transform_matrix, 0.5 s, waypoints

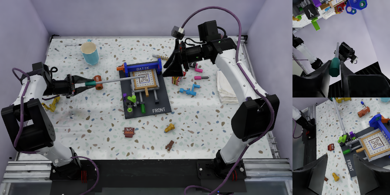R 327 -65 272, 0 95 -33, 92 -13 -37, 57. L 306 230 201, 32 -86 -40, 90 14 42, 18. Camera -168 10 949, 48 0 -88, -1 -100 0
right matrix: 0.392 0.920 0.001 0.327 0.300 -0.129 0.945 -0.065 0.869 -0.371 -0.327 0.272; gripper: 0.057
left matrix: 0.305 0.897 0.319 0.306 0.489 0.140 -0.861 0.230 -0.817 0.419 -0.396 0.201; gripper: 0.018

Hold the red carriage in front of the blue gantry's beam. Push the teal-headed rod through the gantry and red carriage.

right matrix: 0.428 0.872 0.240 0.344 0.254 -0.371 0.894 -0.095 0.868 -0.321 -0.379 0.257; gripper: 0.058
left matrix: 0.433 0.809 0.397 0.351 0.541 0.119 -0.832 0.278 -0.721 0.575 -0.386 0.185; gripper: 0.000
